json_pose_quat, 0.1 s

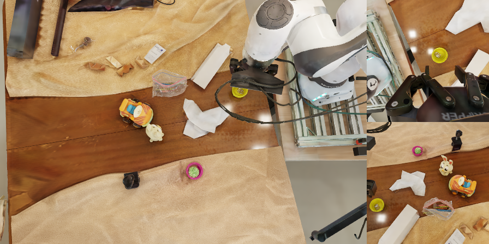R 295 30 165, -9 1 -100, 97 -24 -9, 60. Camera 525 344 974, -1 -21 -98, -100 5 0
{"arm": {"position": [0.295, 0.030, 0.165], "rotation": [0.031, -0.788, -0.615, 0.034], "gripper": 0.060}}

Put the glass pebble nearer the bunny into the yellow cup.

{"arm": {"position": [0.297, 0.026, 0.162], "rotation": [0.028, -0.792, -0.608, 0.038]}}
